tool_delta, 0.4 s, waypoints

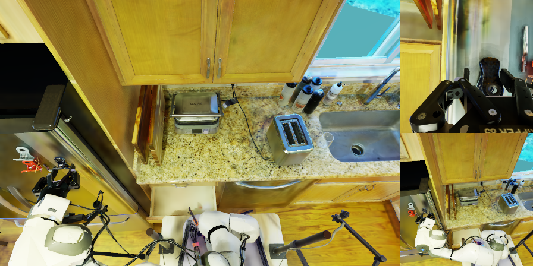R -469 785 317, -15 34 93, -98 3 -17, 50. Camera 1414, 0 86 51, 100 0 0

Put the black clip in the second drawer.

R500507508496500498456
